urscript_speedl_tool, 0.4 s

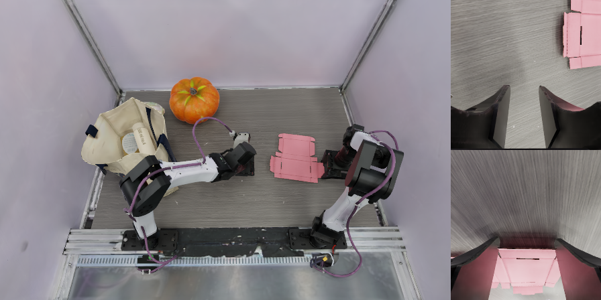R 400 947 445, 0 100 -2, -16 -2 -99, 68. L 74 888 430, 39 73 56, 92 -33 -21, 37. Camera 962, -2 87 50, 100 2 0

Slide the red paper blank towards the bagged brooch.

speedl(in_tool([-0.045, 0.023, 0.002, 0.01, -0.01, 0.04]), a=5) # right
rq_move(60) # right
speedl(in_tool([0.000, 0.000, 0.000, 0.00, 0.00, 0.00]), a=5) # left
rq_move(151) # left
